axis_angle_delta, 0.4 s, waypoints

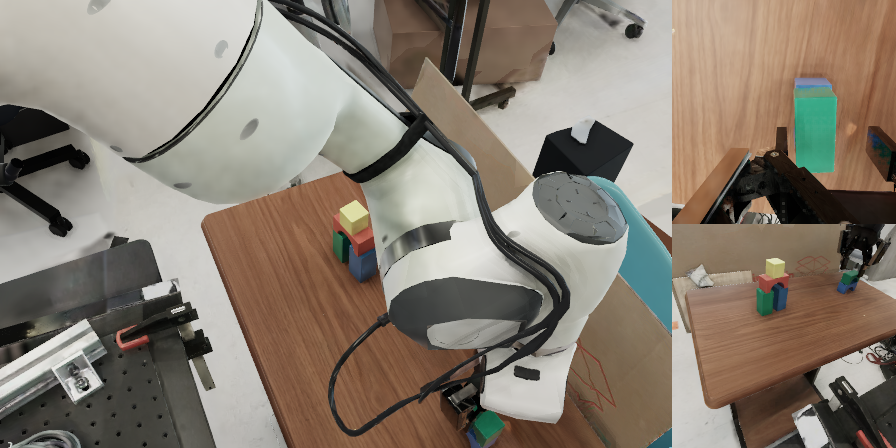R 634 -132 63, -2 -1 -100, 99 17 -2, 58. Camera 373 -326 727, 24 59 -77, 93 -38 0

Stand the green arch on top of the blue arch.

position: -0.4 0.2 6.9; rotation: 0.93 0.37 -0.02 0.6; gripper: 8.4
